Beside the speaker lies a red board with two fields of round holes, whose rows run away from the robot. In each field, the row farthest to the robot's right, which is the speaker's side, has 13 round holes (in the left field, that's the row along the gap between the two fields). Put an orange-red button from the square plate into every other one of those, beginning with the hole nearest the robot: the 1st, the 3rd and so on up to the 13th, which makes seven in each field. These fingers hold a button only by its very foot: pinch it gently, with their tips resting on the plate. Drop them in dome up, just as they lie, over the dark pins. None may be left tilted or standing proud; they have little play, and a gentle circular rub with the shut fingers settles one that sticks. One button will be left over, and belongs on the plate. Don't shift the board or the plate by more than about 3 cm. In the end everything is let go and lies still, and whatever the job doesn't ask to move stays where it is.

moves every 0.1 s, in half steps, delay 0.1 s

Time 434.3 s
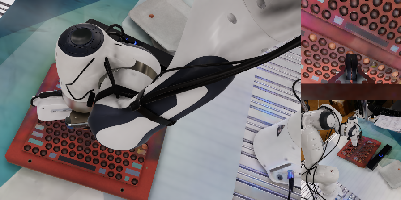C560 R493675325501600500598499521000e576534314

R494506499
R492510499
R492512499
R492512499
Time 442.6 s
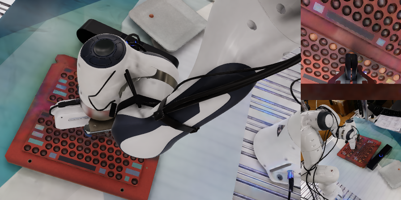C560 R502677322501600500597499524000e580531313

R500508500
hold
hold
hold
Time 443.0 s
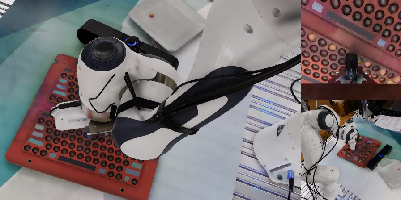C560 R502678322501600500597499524000e579532313

hold
hold
hold
hold
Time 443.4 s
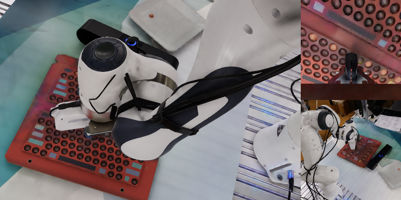C560 R501678322500600500597500525000e579532313

R506476501500496500500
R508448499
R531440495500494500500
R552434490500492498500
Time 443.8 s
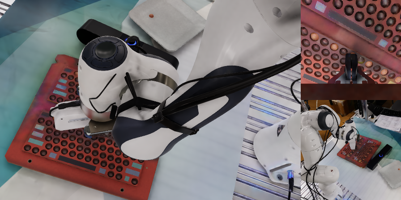C560 R501676322499600500597501526000e581530314

R560444491501492496500
R558470491501492496500
R550492494501494496500
R541506496503494496500
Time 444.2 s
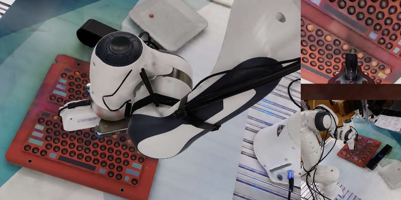C560 R507673320500600499596500528000e586527315

R529510498
R519506497
R509504497
R502502498
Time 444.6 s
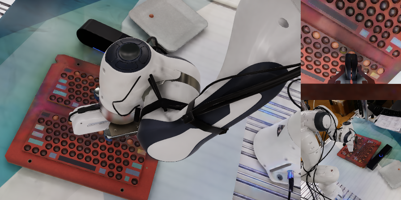C560 R511675320501600500596499529000e586527314

R500504500
R498506500
R498506500
R498508498
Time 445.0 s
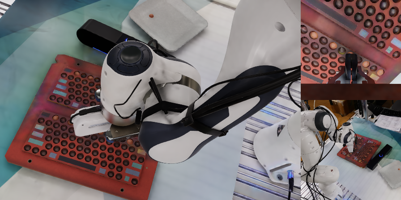C560 R512677320501600500595499530000e586528314

R498506498
R496506499
R496502499
hold
